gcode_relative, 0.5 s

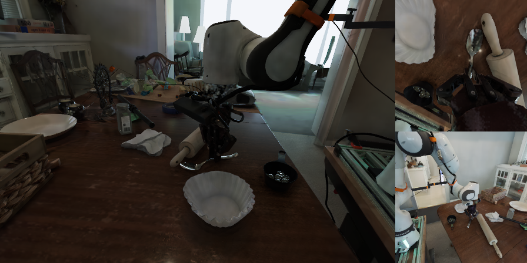R 507 22 23, -2 0 -100, 74 -67 -1, 21. Camera 452 530 334, 19 -89 -42, -97 -23 5

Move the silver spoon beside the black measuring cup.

G91 G1 X-0.6 Y-0.3 Z0.1 A0.0 B0.0 C0.0 S22.0
